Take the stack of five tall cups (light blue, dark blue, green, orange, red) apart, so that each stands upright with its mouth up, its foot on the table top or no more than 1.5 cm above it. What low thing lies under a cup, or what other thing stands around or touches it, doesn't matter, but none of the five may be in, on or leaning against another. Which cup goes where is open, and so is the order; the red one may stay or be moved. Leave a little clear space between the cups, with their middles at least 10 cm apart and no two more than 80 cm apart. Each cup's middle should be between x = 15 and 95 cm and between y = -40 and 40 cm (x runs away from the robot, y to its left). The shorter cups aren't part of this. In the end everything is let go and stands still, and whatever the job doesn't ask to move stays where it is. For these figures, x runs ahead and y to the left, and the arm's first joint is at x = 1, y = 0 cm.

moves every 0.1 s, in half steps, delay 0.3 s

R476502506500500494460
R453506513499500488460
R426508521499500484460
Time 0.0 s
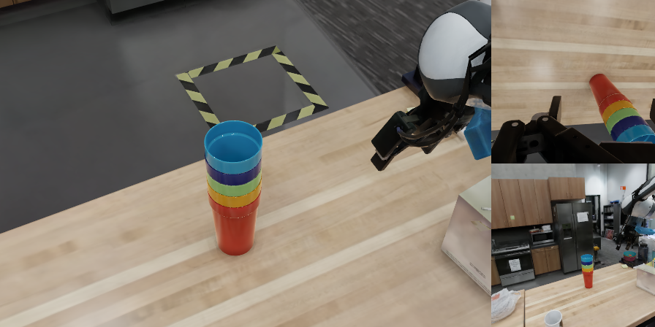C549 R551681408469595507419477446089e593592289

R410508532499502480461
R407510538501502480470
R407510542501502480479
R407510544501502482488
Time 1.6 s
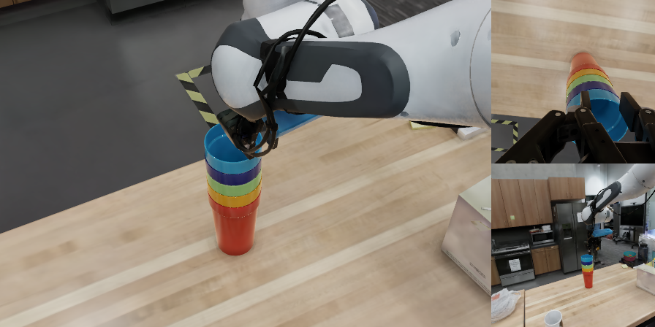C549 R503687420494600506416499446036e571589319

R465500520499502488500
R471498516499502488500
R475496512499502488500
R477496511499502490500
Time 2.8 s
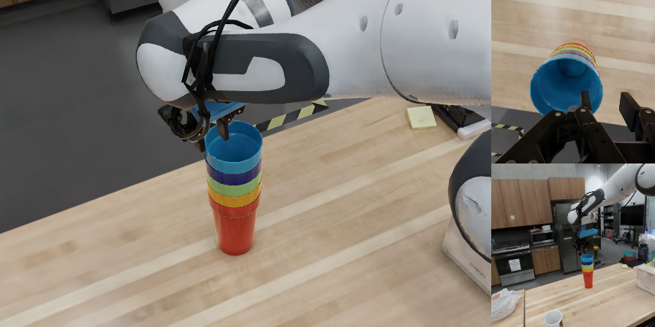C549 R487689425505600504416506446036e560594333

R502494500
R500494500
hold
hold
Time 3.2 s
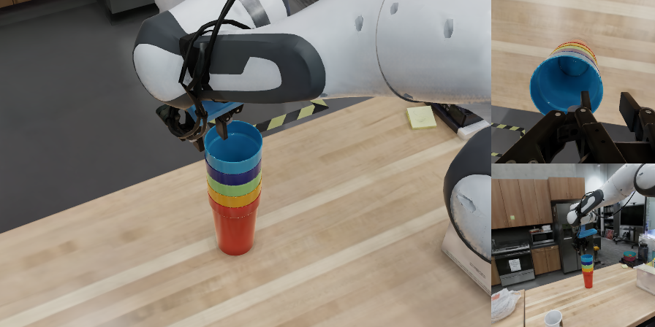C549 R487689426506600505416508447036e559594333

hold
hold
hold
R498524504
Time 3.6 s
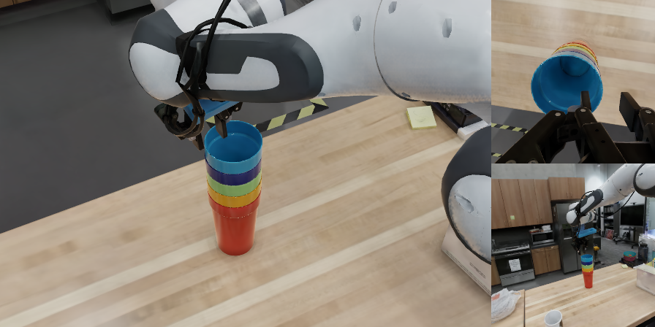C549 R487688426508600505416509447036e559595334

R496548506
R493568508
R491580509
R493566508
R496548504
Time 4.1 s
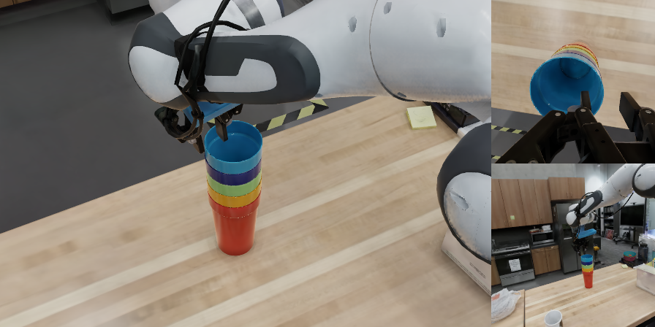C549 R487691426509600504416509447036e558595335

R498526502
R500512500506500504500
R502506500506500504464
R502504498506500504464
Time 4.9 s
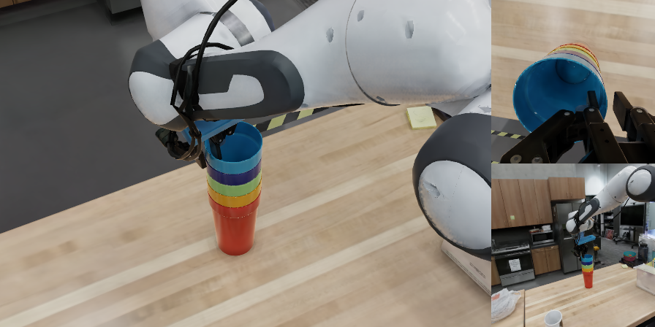C549 R486700427510600503416510447019e555598339

R504488496
R504474496
R504448498
R502424498
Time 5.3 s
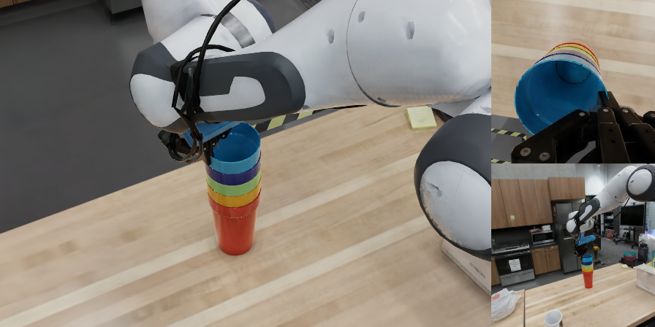C549 R486701427509600504416509447002e556597338

R504394496
R504370494
R502354494
R499350492494498500498
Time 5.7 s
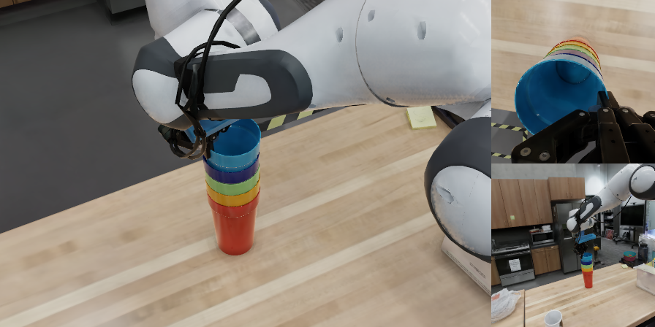C549 R486696427507600506415509448002e557596336

R497370492492498499498
R497390492492496499498
R495432492490496499498
R494462494490496499498
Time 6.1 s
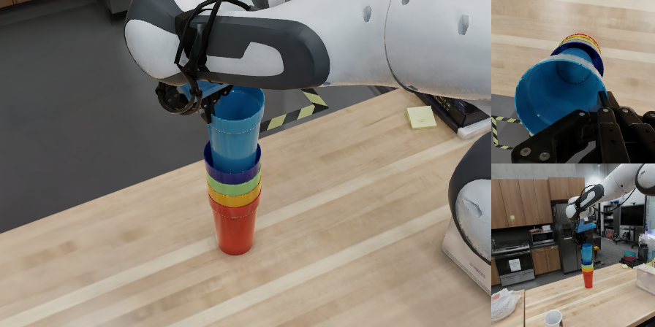C549 R487676428508599508415511449002e560594332

R494484494490496499498
R494492494490496499498
R494492494490496501498
R494492494490496501498
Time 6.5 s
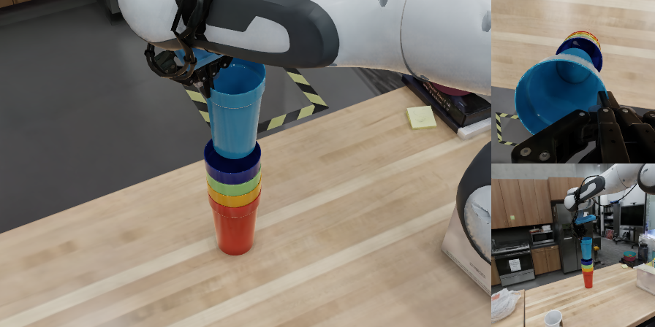C549 R487666428508599509414511449002e560593331

R492492495490496501498
R494494498494498500498
R494498502
R496500502
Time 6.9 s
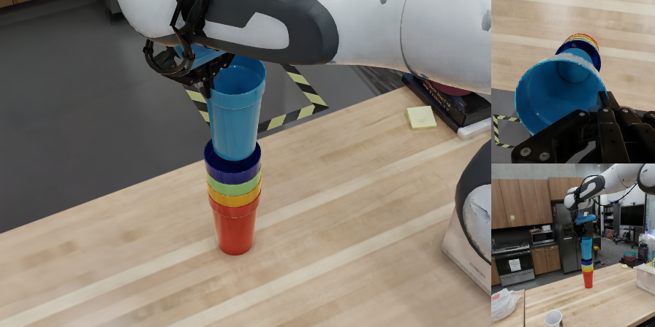C549 R487666427508599507415510448002e560593331

hold
hold
hold
R502498498
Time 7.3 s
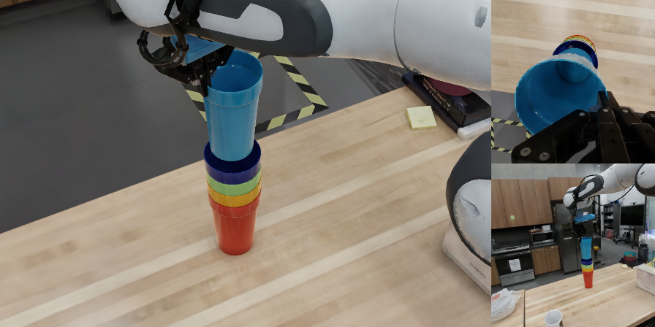C549 R486665427508600505415509447002e559594333

R502498498
R502498496
R502498496
R502498496
R502498498
R475498490
R447498481
R421500475
R404504474
R397508477
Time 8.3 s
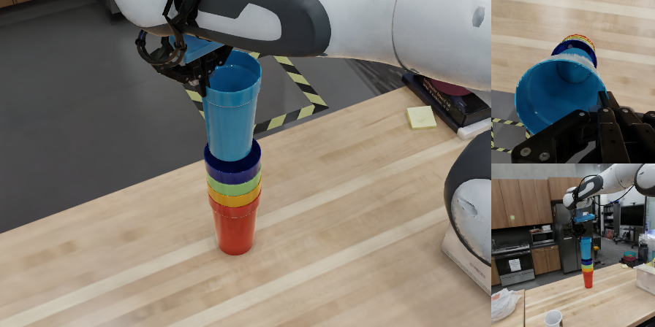C549 R485665426508600505416509447002e558594333

R418510491
R424526495
R428540499
R422552497
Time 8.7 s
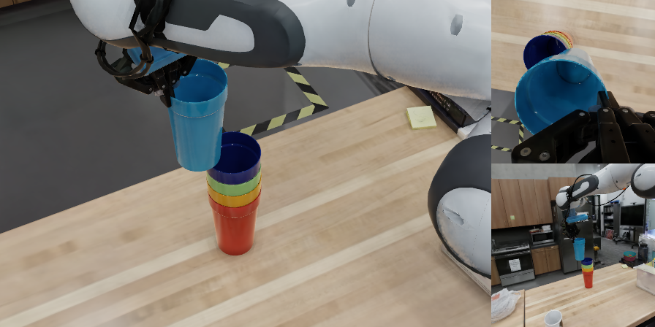C549 R472665420507600504416508446002e555596334

R438544502
R447558507
R457570513506502498498
R459586513506502500498
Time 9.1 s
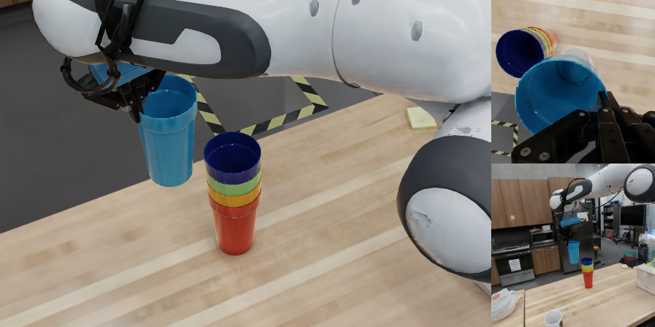C549 R462669417507600503416507446002e550599337

R467574514508502501498
R475584512508502501498
R483590511508502501498
R489600509508502501498
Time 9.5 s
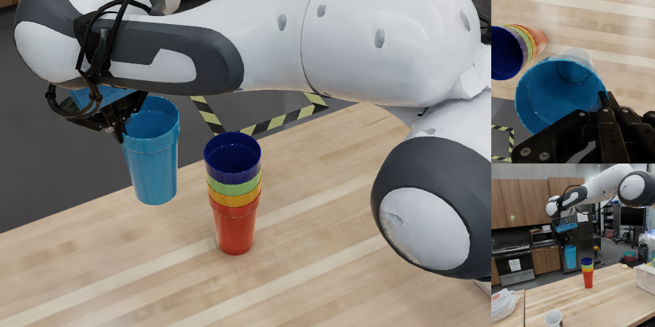C549 R456678416508600501416507446002e545602340

R493584510508502501498
R495588510508502499498
R497590510508502501498
R499600510508502501498
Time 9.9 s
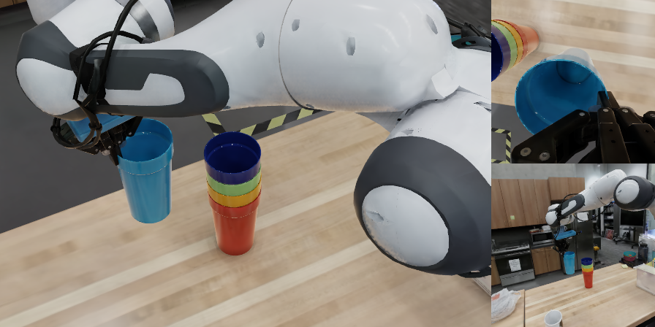C549 R454690416507600501416507446002e543604342

R499584508508502501498
R501588510508502501498
R501588510510500501498
R501590510510500501498
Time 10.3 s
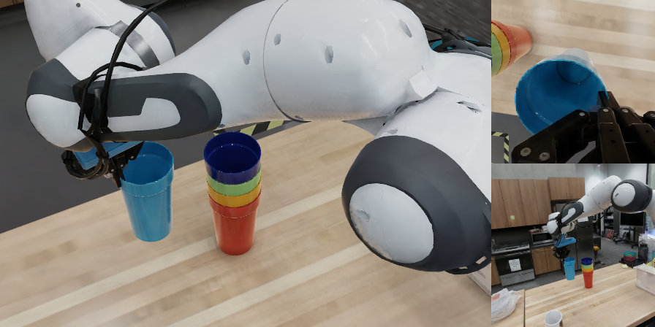C549 R453702416508600501416507447002e541606344

R501584508508500501498
R501574508508502501498
R499562508508502501498
R499550508508502501498
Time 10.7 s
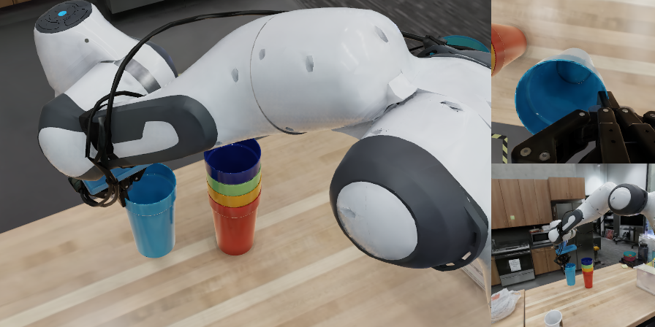C549 R453713416508600501416507446002e539608346

R499542508508500501498
R499536508508500501498
R499532508508500501498
R499532508508500501498
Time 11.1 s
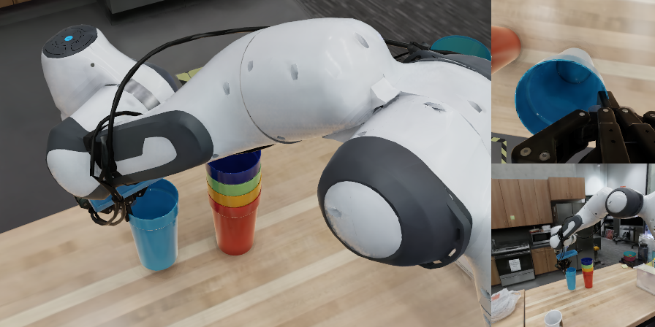C549 R454722416508600501416507447002e537611348

R499532508508500501498
R499532508508500501498
R500526506508502501498
R500520506508502501498
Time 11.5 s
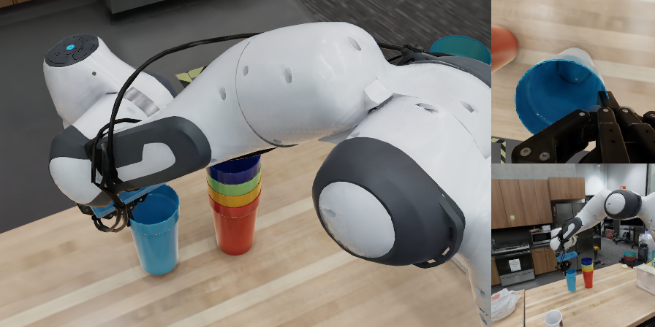C549 R454725416508600501416507447002e537612349

R500514506508500501498
R500512506508500501498
R500510506508500501498
R500510504506500500498
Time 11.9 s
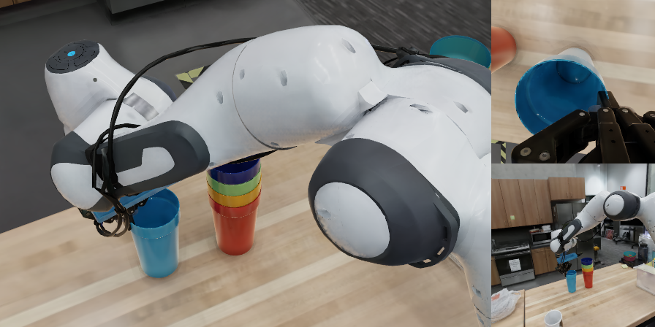C549 R454727416508600501416507447002e536613349

R502508502504500500534
R502506500502500500534
R504506500502500500530
R502500500500500500522
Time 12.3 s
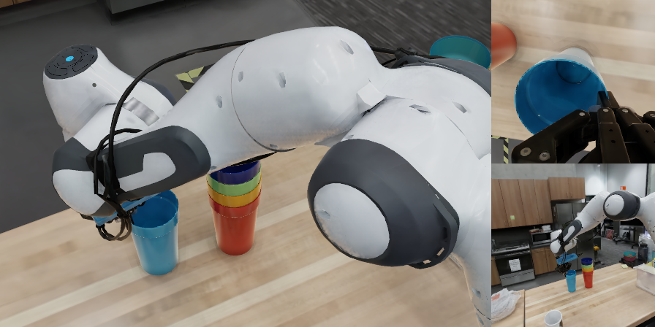C549 R453728417508600504416509447004e536613349

R500496500500500500513
R498494500
R498494500
R498494500
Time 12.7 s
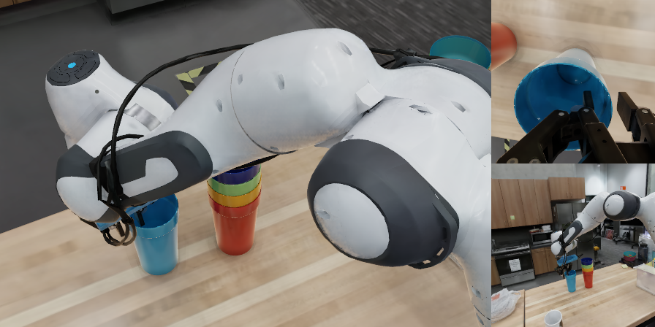C549 R454729417508600505416509447034e536613349

R498494500
R498494500
R498494500
R500496500
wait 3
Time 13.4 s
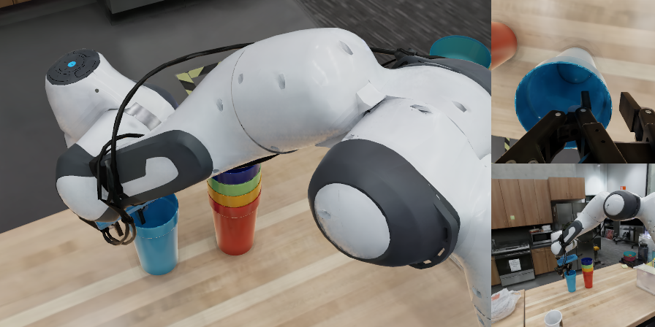C549 R453729417508600505416509447036e536613349

hold
R500476500
R500450500
R508410501
R514378499
R536364500
R556364504
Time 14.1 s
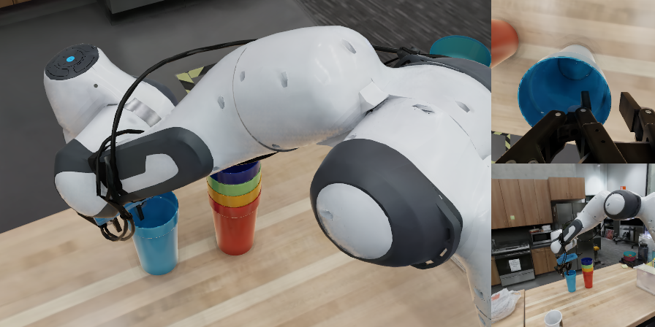C549 R453725418508600506415509447036e537611348

R576398509494498502500
R589430514492498501500
R595462514492498501500
R598482510492498501500
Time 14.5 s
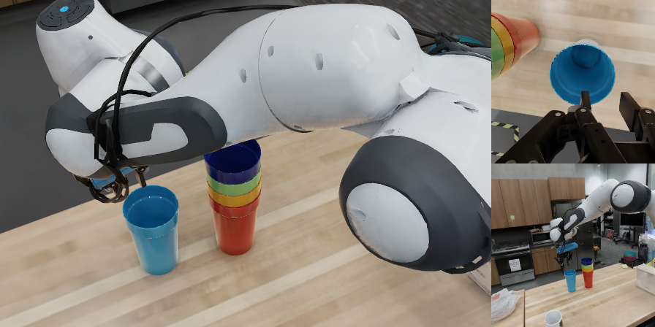C549 R457706420509599508415511448036e542606344

R590490504492498501500
R578492499494496502500
R566494496494496504500
R549496493494496504500
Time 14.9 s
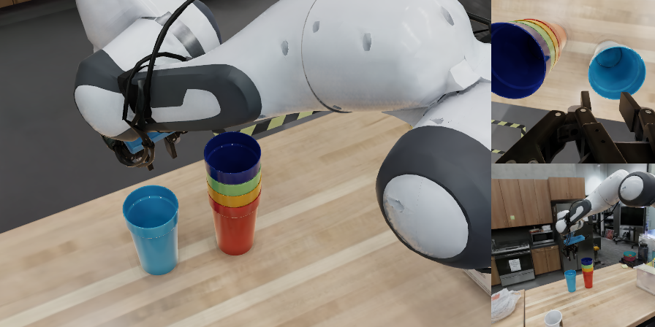C549 R470698425509599507415511449036e549601341

R541498493496496506500
R533500492496498506500
R528500494496498506500
R524500496496498506500
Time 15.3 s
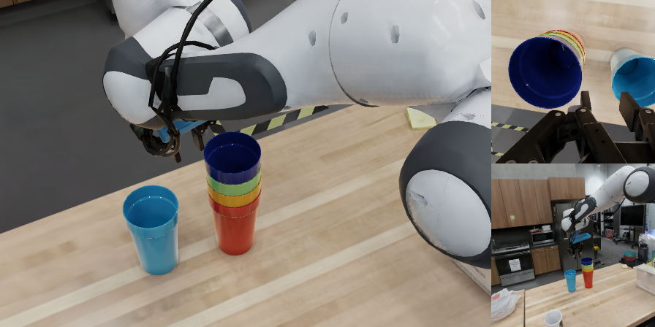C549 R479696427510599506415512449036e553598339

R522500495496496506500
R520502495496496506500
R520502495496496506500
R516502495498496506500
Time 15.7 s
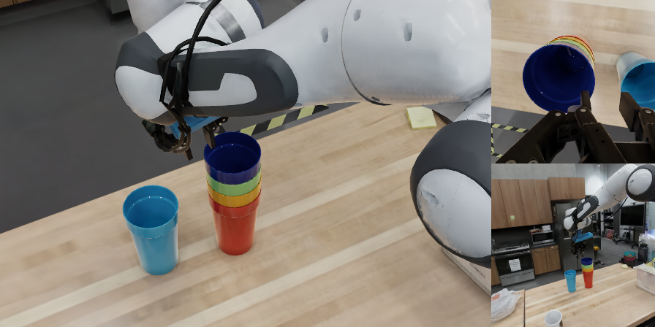C549 R483695427510599506415512449036e554597338

R512502495498498506500
R507504492498498506500
R505504492498498506500
R502506494498496506500
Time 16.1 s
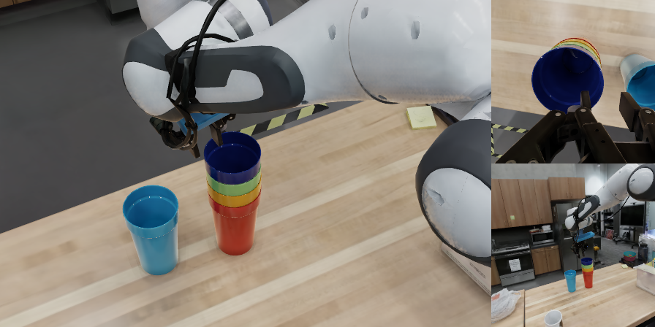C549 R485695428510599506415512448036e555597337

R502506494498496506500
R500504496498498506500
hold
hold
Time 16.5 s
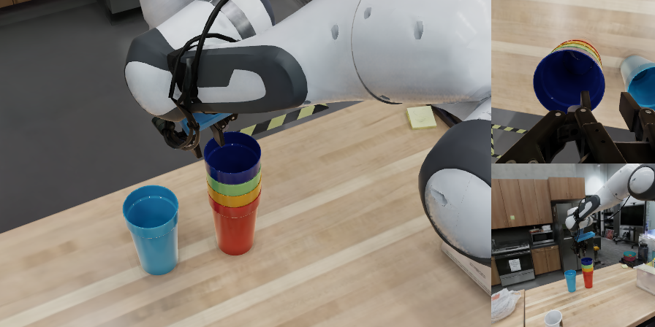C549 R486695428510599505415511448036e556597337

hold
hold
R498524500
R498548502
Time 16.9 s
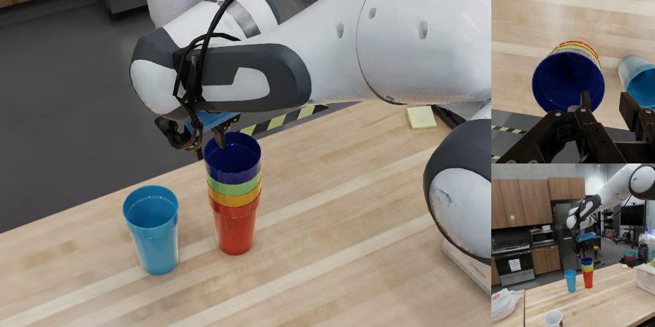C549 R486695427508600504415509448036e556596336

R498568502
R498578504
R497566508
R495548510
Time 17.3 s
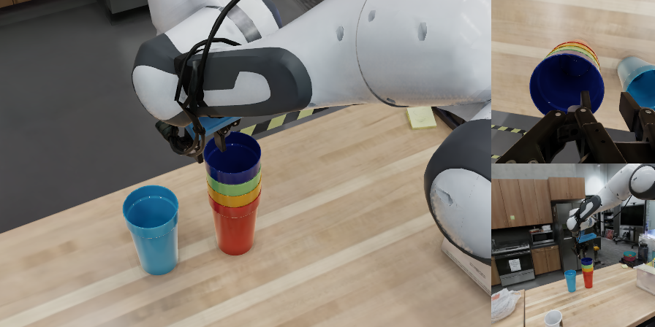C549 R486698427507600505415509447036e556596336

R495528510
R495516510
R495508510502502498464
R497508510502502498464
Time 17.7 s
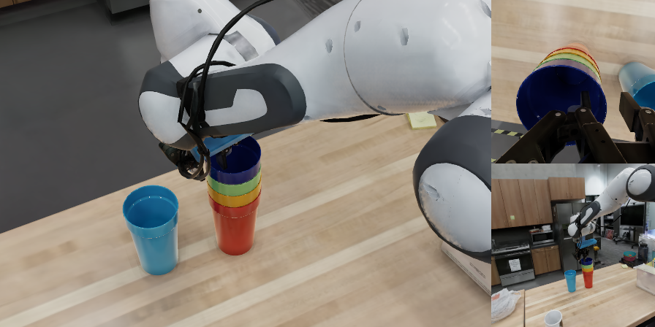C549 R486706426507600504416508447036e555597338

R497506510500502498468
R497506508500502498477
R497506508500502498486
R497504508500502498495
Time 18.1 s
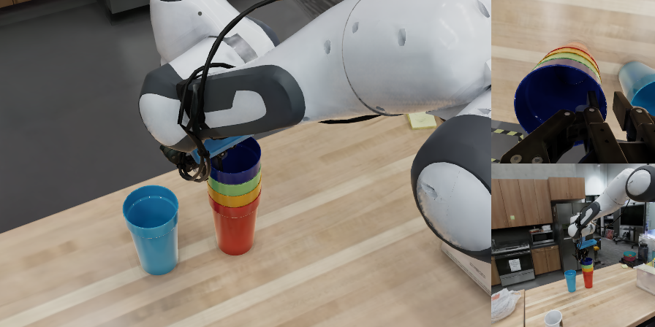C549 R486707426506600504416508447019e555598339

R497492508
R497478508
R498450506
R500426504
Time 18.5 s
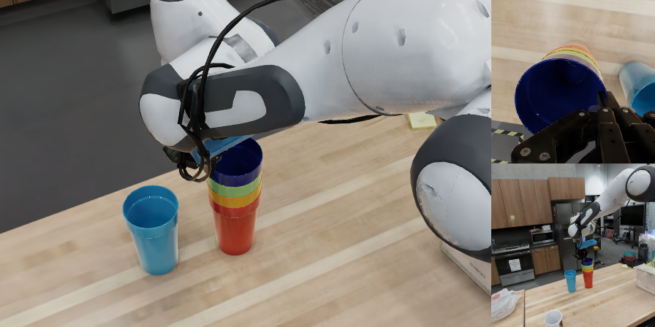C549 R486707426507600504415508447003e555598339

R502392500
R504368494
R505350490
R505346486
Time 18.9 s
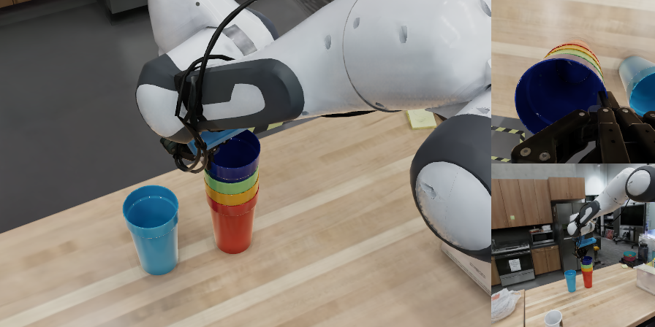C549 R485703428506600505415508448003e555597338

R503364484
R501386482496496498498
R499426482496494498498
R499458482494494498498
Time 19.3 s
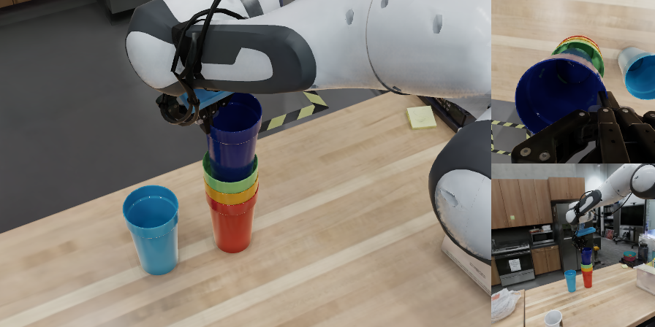C549 R486684430507600506414509449002e557596335

R499480482494496498498
R501488482494496498498
R501488484494496500498
R501488484494496500498
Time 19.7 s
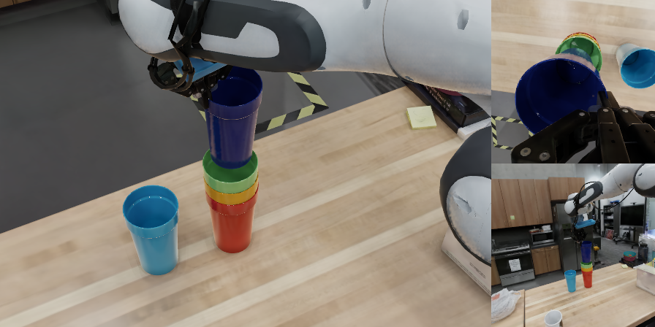C549 R486674430507600507414510449002e559595333

R499488486
R499490490
R499494492
R500496496
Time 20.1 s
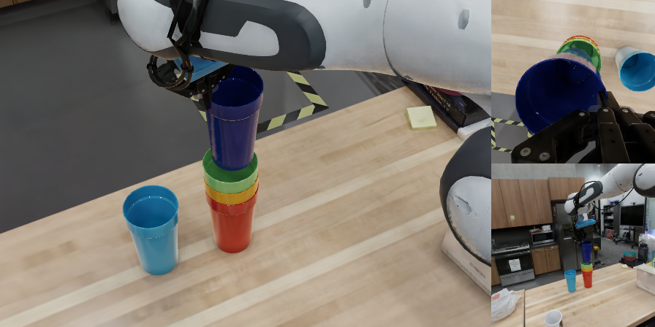C549 R486673429508600505415509448002e559595333

hold
hold
hold
hold
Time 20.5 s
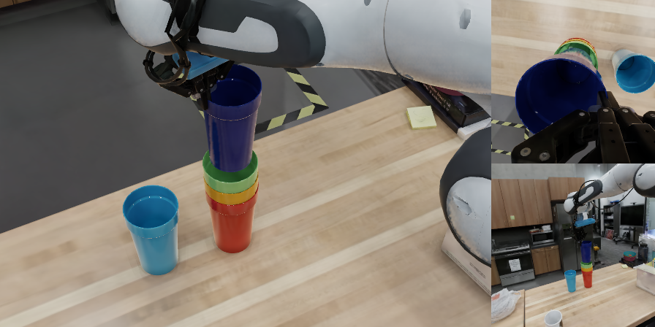C549 R485672427507600504416508447002e559594333

hold
R496502476
R489502451
R483504423
R480504403
R481504395
R485516397
R486530401
R488542409504504500498
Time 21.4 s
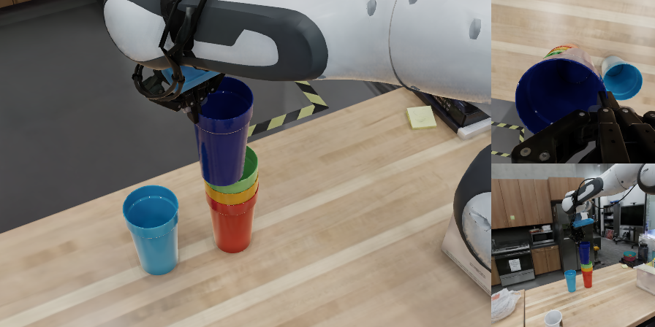C549 R482672418507600503416508446002e560593329

R489564427506504502498
R488580443506504502498
R491592455506506504498
R492600469506506504498
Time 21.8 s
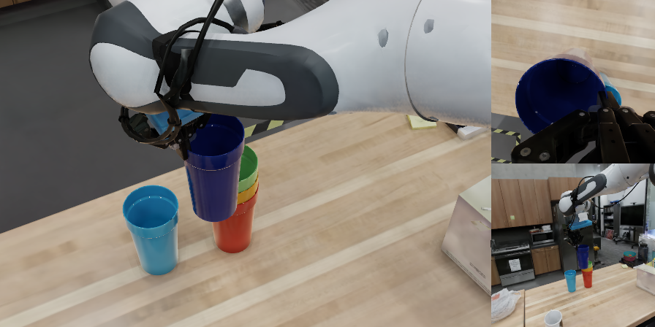C549 R479674404509600502417509445002e563591323

R493602478506504504498
R493602484506504502498
R493606491506504502498
R490608499506504502498
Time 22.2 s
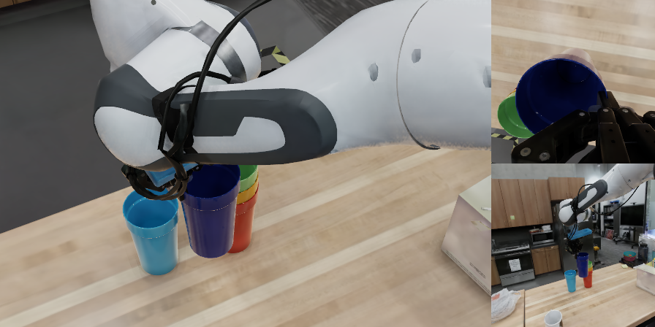C549 R478686397509600502416509446002e563591322

R492610503506502502498
R491610507508502503498
R493604510508502501498
R495594512508502501498
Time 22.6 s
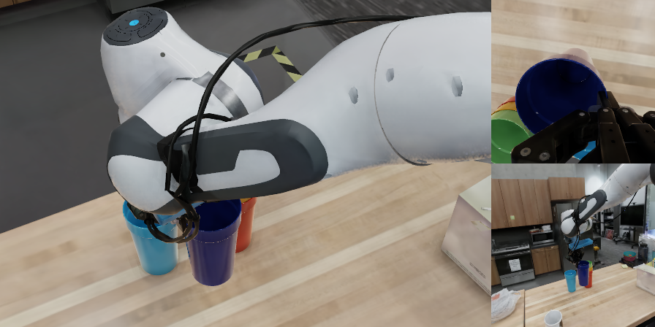C549 R478700394508600501416508447002e561591323

R495580512508500501498
R495566512508500501498
R495554512508500501498
R495546512508500501498
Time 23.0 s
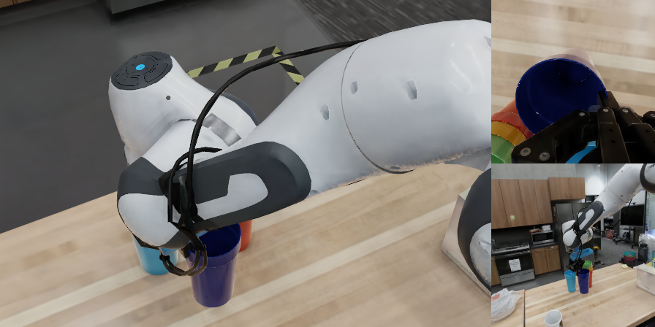C549 R478714394508600501416507447002e557593328

R495540512508502501498
R497536512508502503498
R497534512508502503498
R497532512508500503498
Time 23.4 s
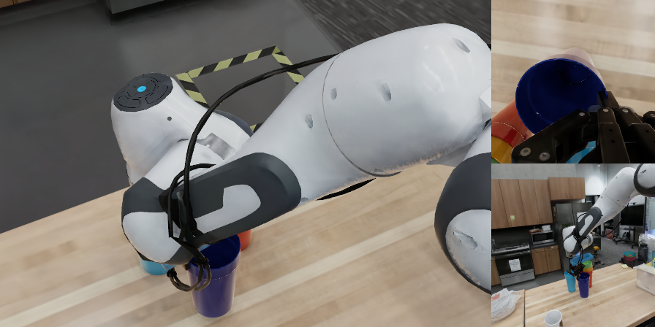C549 R478721394508600501416508447002e554595331

R497532512508500501498
R497528510508500501498
R497522510508500501498
R495516510508500501498
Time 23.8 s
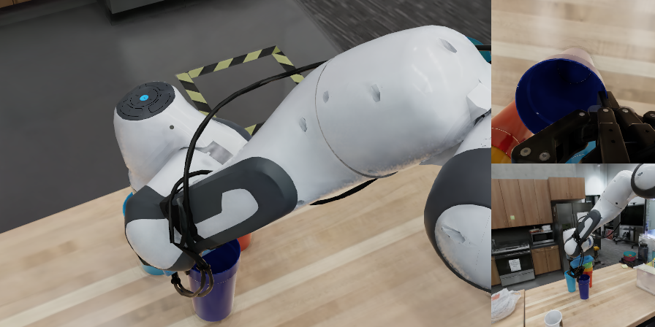C549 R478725394508600501416507447002e553596332

R495512510508500503498
R495512510508500503498
R498512506506500500498
R500508504
